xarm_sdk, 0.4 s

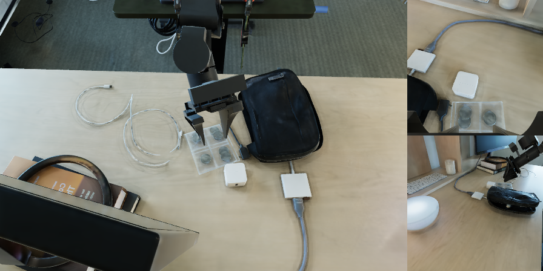R 603 -21 55, 72 26 -64, 34 -94 1, 48. Camera 862 -41 565, -46 0 -89, -1 100 0
arm.set_servo_cartesian([602.9, -21.1, 54.9, 179.5, -50.2, 20.5])
arm.set_gripper_position(550)

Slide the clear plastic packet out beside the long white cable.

arm.set_servo_cartesian([631.3, -9.4, 29.2, 179.9, -49.8, 20.3])
arm.set_gripper_position(564)
